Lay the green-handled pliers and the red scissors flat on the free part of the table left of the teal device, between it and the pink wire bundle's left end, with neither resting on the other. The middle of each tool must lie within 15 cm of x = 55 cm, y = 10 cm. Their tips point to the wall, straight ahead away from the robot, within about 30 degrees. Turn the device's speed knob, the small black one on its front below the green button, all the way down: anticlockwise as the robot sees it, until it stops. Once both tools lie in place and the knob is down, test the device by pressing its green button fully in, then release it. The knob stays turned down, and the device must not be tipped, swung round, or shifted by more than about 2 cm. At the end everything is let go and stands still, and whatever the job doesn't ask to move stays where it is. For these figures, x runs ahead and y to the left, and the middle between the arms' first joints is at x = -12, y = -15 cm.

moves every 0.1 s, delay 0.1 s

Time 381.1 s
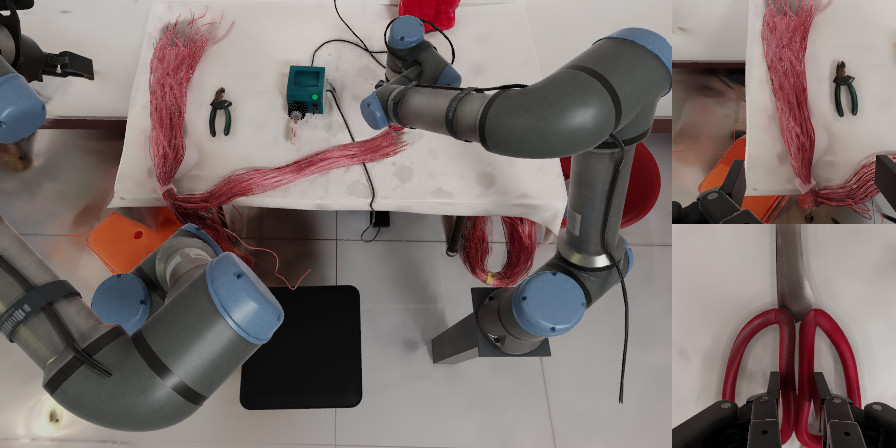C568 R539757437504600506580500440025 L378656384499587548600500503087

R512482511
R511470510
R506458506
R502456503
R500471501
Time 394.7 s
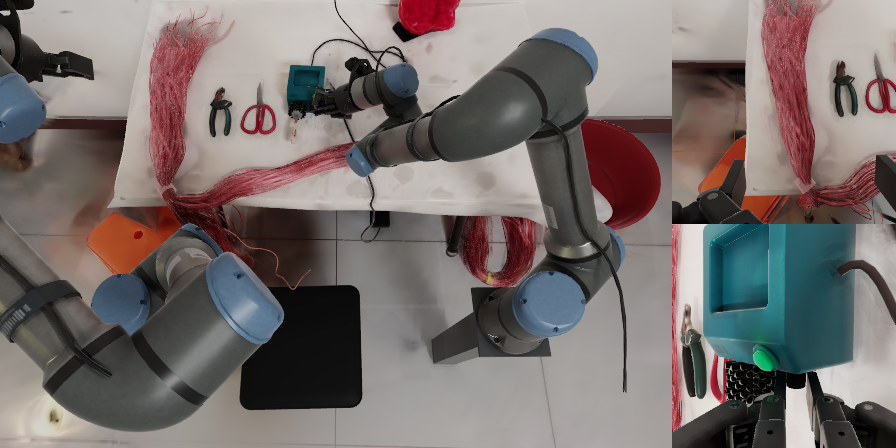C568 R481749434434571524572569496016 L378656384499587548600500503087

R501498499499500473490
R501498500500500473490
R501497500499500473490
R500497500499500473490
R500498500499500477490
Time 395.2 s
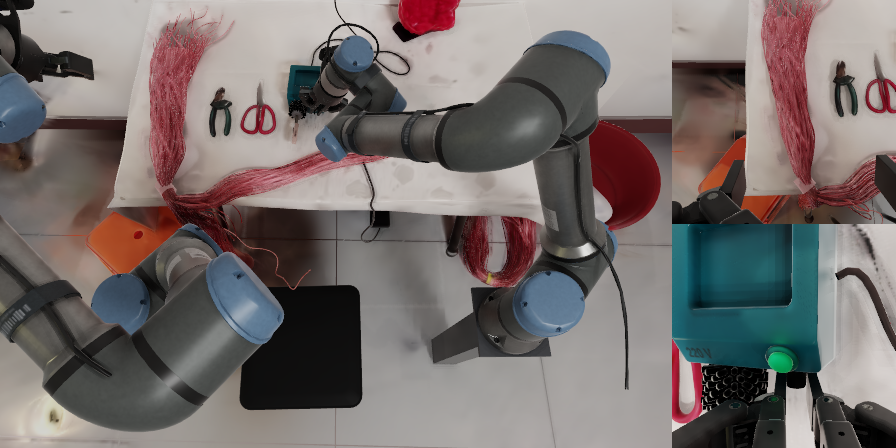C568 R482749434471593522595531495016 L378656384499587548600500503087

R500500500500500481490
R500502500500500490490
R499501500500500496490
hold
hold
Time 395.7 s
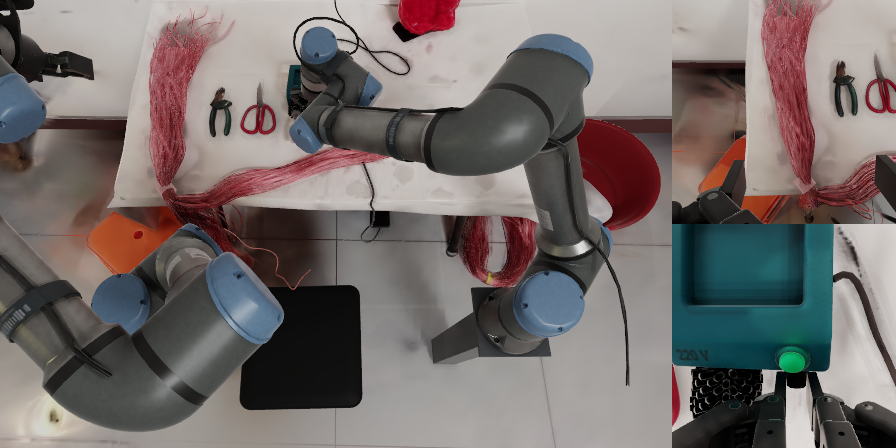C568 R482749434491597521599510495016 L378656384499587548600500503087

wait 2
R499500501500500500514
R500501501500500500507
R500501501501500506507
R501501500501500512500
R500499500501500526500
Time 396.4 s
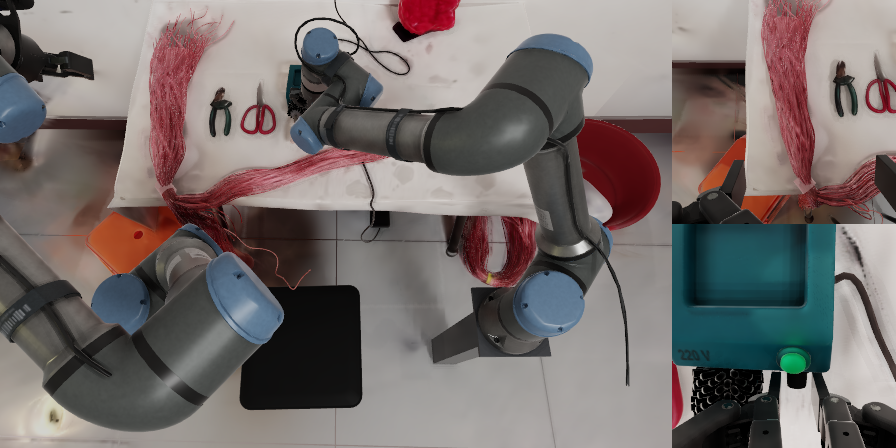C568 R482749434487597522599514495023 L378656384499587548600500503087

R499497501501500535500
R499498501502500542506
R498499500502500543506
R498501499501500539506
R499501500501500535500
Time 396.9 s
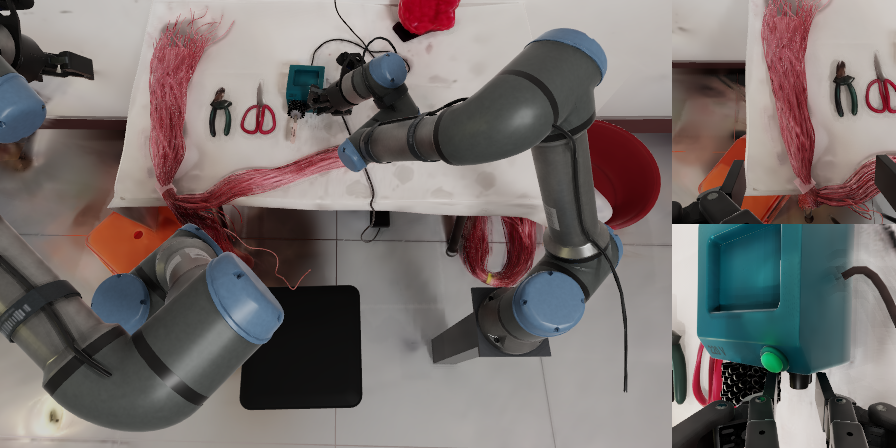C568 R480748434436573524574567497029 L378656384499587548600500503087

R500502500500500521500
R501503500500500511500
R500501500500500502471
R501501501500501502471
R501500501500501500473
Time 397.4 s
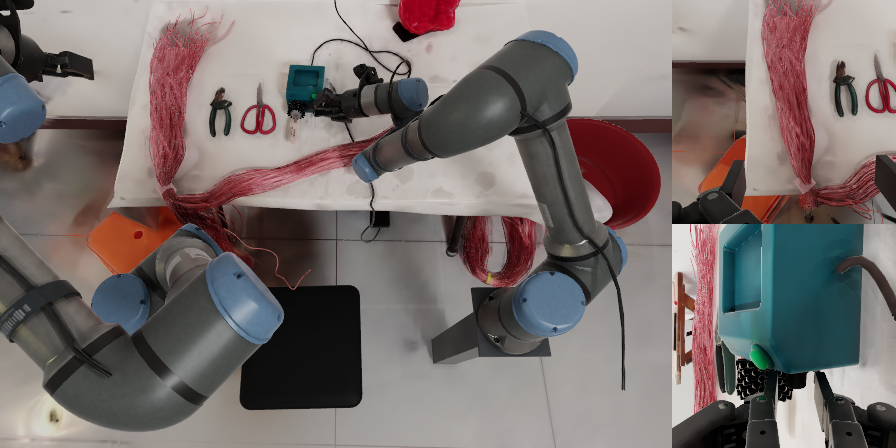C568 R480748434419553525554584497022 L378656384499587548600500503087

R501500500500500499484
R501500500500500494484
R501499500500500491484
R501499500499500483490
R501498500499500478490
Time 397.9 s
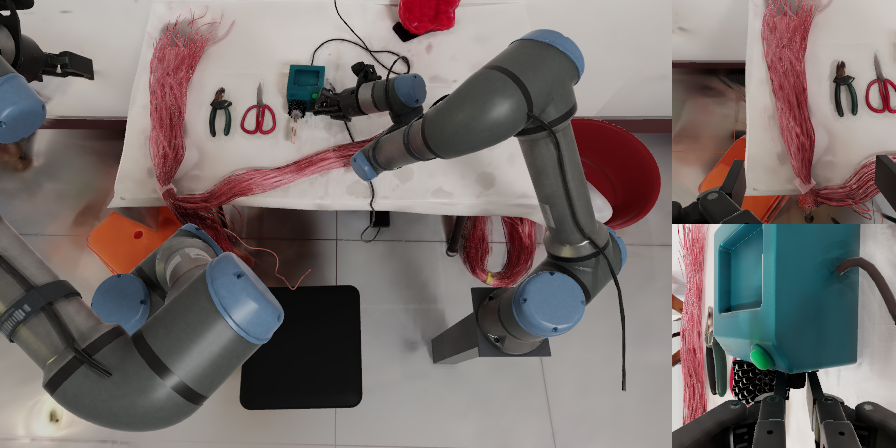C568 R480749434424560525561579497016 L378656384499587548600500503087

R501498500499500473490
R501497500499500473490
R500497500499500473490
R500497500499500473490
R500498500500500473490
